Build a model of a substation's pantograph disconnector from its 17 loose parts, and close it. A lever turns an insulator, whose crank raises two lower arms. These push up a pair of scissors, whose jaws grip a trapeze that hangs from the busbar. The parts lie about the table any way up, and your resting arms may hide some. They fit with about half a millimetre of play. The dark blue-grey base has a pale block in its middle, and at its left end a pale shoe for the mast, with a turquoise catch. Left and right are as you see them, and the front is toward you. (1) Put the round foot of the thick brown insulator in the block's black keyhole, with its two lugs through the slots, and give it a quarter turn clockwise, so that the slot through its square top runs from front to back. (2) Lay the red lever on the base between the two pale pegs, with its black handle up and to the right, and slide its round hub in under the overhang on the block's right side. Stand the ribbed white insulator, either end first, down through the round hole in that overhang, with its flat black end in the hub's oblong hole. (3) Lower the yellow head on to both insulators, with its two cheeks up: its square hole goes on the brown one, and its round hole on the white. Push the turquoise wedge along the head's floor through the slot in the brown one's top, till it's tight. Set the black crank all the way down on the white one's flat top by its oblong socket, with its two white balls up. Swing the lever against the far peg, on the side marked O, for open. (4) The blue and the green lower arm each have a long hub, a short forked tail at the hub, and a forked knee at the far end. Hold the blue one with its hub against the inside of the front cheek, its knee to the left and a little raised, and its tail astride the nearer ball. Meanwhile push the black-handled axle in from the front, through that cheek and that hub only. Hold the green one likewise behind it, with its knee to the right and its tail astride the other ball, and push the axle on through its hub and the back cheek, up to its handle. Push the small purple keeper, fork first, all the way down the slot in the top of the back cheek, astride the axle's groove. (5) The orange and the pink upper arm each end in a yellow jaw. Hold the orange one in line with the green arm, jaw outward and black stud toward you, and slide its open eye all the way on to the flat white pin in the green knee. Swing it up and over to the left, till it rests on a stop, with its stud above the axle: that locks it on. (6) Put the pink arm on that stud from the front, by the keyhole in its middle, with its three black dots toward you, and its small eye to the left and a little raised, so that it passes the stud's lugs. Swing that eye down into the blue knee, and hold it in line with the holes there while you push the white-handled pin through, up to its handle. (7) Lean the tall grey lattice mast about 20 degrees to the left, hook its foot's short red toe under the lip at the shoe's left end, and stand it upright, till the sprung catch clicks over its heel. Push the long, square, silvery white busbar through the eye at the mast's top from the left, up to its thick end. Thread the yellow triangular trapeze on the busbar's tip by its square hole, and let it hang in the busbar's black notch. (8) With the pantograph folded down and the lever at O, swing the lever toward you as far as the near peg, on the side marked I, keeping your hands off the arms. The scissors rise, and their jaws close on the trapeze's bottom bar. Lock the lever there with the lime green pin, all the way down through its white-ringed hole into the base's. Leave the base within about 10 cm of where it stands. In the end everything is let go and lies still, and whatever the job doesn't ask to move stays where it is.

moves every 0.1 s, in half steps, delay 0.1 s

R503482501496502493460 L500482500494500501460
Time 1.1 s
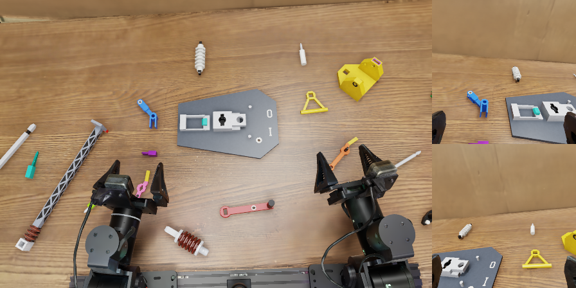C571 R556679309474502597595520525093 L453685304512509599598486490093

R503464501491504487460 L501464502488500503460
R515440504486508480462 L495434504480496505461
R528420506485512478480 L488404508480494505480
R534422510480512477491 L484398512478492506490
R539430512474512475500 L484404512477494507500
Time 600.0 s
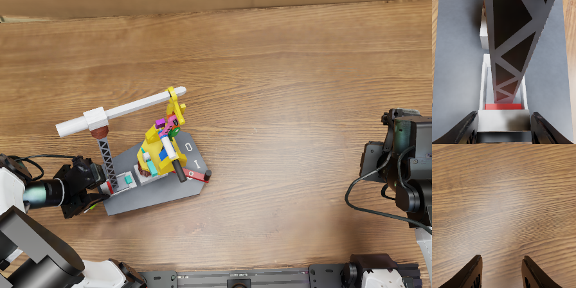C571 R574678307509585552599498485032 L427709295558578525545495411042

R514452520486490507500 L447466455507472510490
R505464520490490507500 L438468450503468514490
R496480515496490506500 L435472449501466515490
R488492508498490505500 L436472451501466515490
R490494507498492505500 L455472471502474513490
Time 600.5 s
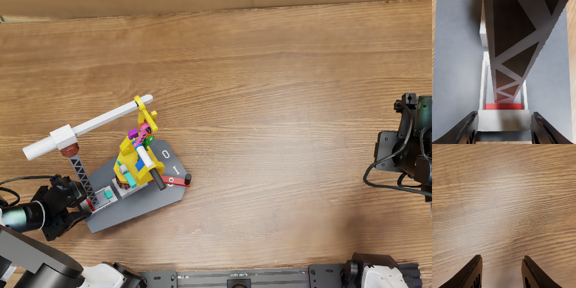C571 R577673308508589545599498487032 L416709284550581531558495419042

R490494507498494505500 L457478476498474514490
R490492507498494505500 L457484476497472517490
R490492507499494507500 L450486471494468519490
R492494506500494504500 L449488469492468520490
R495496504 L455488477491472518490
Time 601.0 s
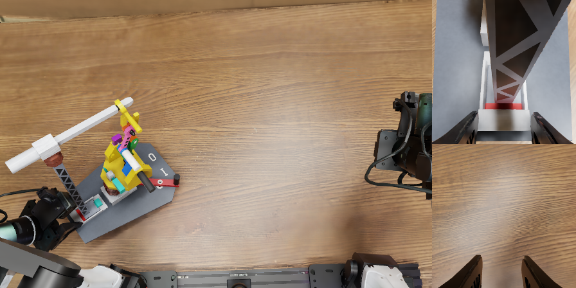C571 R576672309505589545599499489032 L412709278546581536567495426042

R496498502 L460494486491476518490
L463500493491478518490
L465504497491478518490
L464508500491478518490
L463512502490480520490
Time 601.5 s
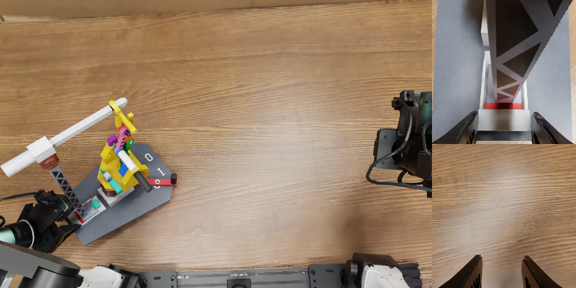C571 R576672309504589545600500491032 L412709277545581537569495427042

L464514504490480520490
L463512502490482520490
L461508497488484521490
L460504495486486522490
L459504493486486522490
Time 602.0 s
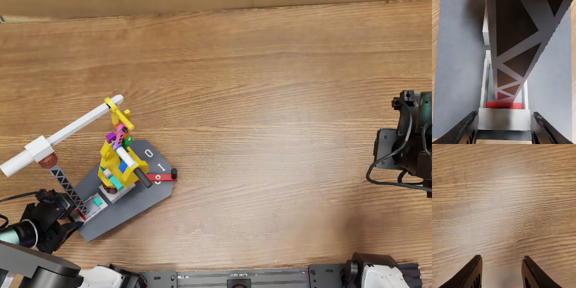C571 R576672309504589545600500491032 L412711279544580540571496430042

L459504493486486522490
L459504493486486522490
L461504493486488522490
L461504493486486522490
L461504493486486522490
L461504493486486522490
L461504493486488522490
L461504493486488522490
L461504493486488522490
L461504493486486522490
L461504493486486522490
L461504493486488522490
L461504493486488520490
L461504493486488522490
L461504493486488522490
L487506500493494508490
L512506505502502495490
L514508506501502493490
L515510508501502493490
L515506508
L518504509500502496490
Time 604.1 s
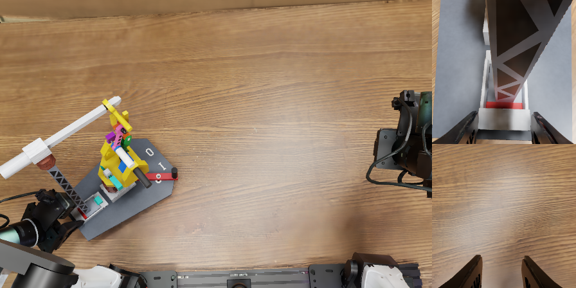C571 R576672309504589545600500491032 L412712280546578542571496429042

L521506512
L526506516500504496490
L528508517500506496490
L531508518500506496490
L530508516502506495490
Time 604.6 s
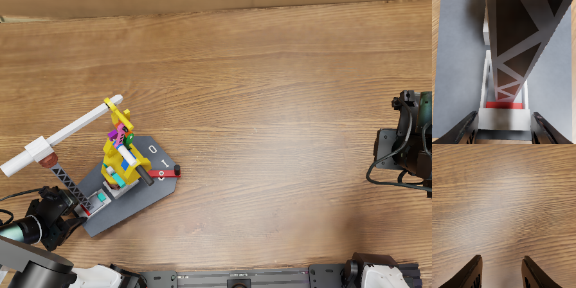C571 R576672309504589545600500491032 L413713282548577542570496429042

L532508515500508496490
L533506517500508496490
L536506518500510496490
L536506518500510496490
L537506515500510496490
